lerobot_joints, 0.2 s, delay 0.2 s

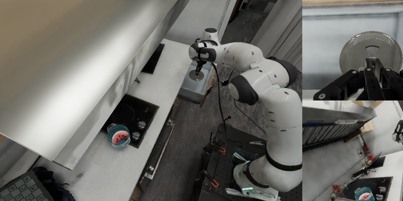R joints -30 42 -25 -85 18 123 -59, 458 -545 205, -2 -1 -100, 1 100 -1, 12. Camera 410 357 1065, 24 -51 -83, -90 -43 0
{"j1.pos": -30.5, "j2.pos": 42.4, "j3.pos": -24.7, "j4.pos": -85.1, "j5.pos": 18.3, "j6.pos": 123.0, "j7.pos": -58.6, "grip.pos": 13}

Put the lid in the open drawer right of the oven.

{"j1.pos": -32.8, "j2.pos": 48.2, "j3.pos": -22.0, "j4.pos": -83.6, "j5.pos": 20.6, "j6.pos": 127.7, "j7.pos": -61.1, "grip.pos": 0}
